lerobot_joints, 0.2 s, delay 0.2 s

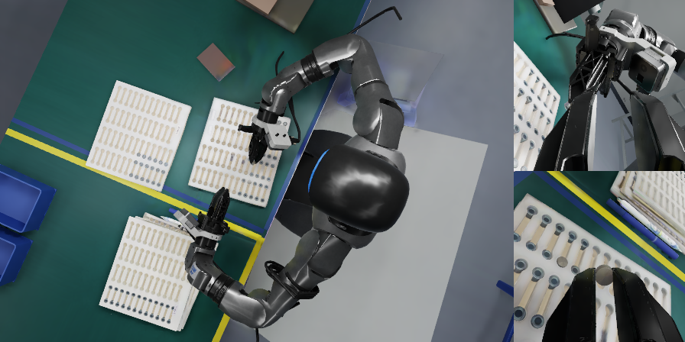R joints -48 -53 61 -4 14 -28 36, 202 13 104, -10 90 -42, 78 33 53, 8. L joints -35 73 -34 13 -89 46 -71, 233 114 162, 6 -100 2, -48 -1 88, 17. Camera 175 62 1099, 1 -3 -100, -91 -41 0
{"right_j1.pos": -47.8, "right_j2.pos": -53.1, "right_j3.pos": 61.3, "right_j4.pos": -3.9, "right_j5.pos": 14.4, "right_j6.pos": -28.2, "right_j7.pos": 36.4, "right_grip.pos": 10, "left_j1.pos": -34.5, "left_j2.pos": 73.2, "left_j3.pos": -33.8, "left_j4.pos": 13.0, "left_j5.pos": -89.3, "left_j6.pos": 45.6, "left_j7.pos": -71.1, "left_grip.pos": 21}

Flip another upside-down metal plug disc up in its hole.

{"right_j1.pos": -32.4, "right_j2.pos": -52.3, "right_j3.pos": 52.0, "right_j4.pos": 1.8, "right_j5.pos": 14.3, "right_j6.pos": -47.2, "right_j7.pos": 27.7, "right_grip.pos": 3, "left_j1.pos": -37.2, "left_j2.pos": 66.8, "left_j3.pos": -35.4, "left_j4.pos": 9.5, "left_j5.pos": -89.7, "left_j6.pos": 46.3, "left_j7.pos": -66.6, "left_grip.pos": 22}
